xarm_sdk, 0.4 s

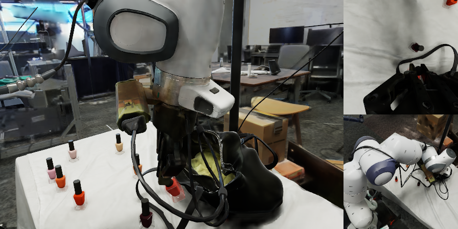R 522 -119 162, -9 22 -97, 36 92 17, 17. Camera 319 -477 421, 51 80 -31, 84 -55 -4
arm.set_servo_cartesian([522.1, -118.9, 162.0, 170.1, -9.3, 160.0])
arm.set_gripper_position(171)

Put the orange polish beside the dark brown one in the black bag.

arm.set_servo_cartesian([554.4, -55.7, 188.2, 165.8, 5.4, 165.9])
arm.set_gripper_position(5)
